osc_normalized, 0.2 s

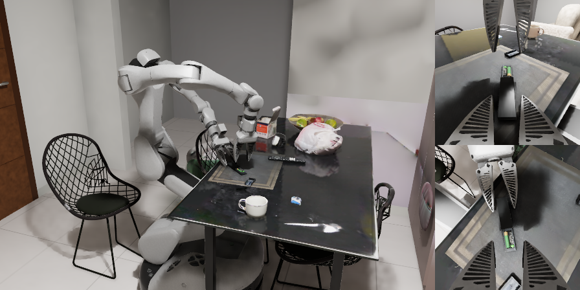R 458 64 85, -19 19 -96, 78 63 -3, 59. L 375 139 20, 61 -55 -57, -67 -75 0, 54. Camera 962 -1668 813, -32 88 -34, 94 34 0

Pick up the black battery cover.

[-0.007, -0.115, 0.155, 0.106, 0.253, -0.445, 0.00, 0.000, 0.000, 0.000, 0.000, 0.000, 0.000, 0.08]
